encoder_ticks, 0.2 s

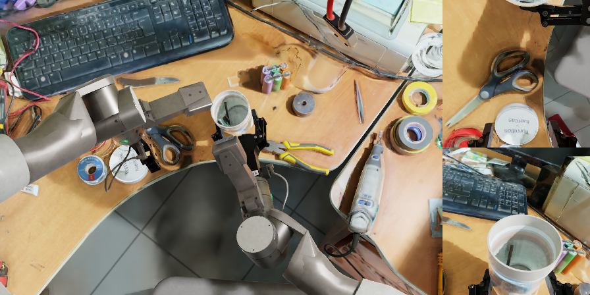R joints 18 13 -65 -87 23 21 -45, 481 50 75, 91 22 -34, 32 -91 25, 64. L joints -105 44 130 -99 -73 50 -20, 419 216 90, 5 -10 -99, -89 -46 0, 69. Camera 115 57 1264, 26 2 -97, 7 -100 0
2256,2199,1305,1055,2308,2283,1531,64,858,2554,3529,925,1222,2618,1817,69

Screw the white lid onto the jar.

2235,2175,1324,1060,2318,2267,1534,24,849,2579,3554,910,1242,2623,1808,70
